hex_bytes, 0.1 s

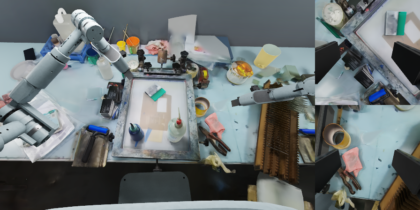R 410 603 354, -5 93 37, 99 0 13, 87. L -154 558 499, 22 95 21, 69 0 -72, 88. Base. Head -2 61. Camera 827, 1 87 49, 100 -1 0

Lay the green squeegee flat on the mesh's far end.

8008008008008008000007C279D79E800800800001800800800800800
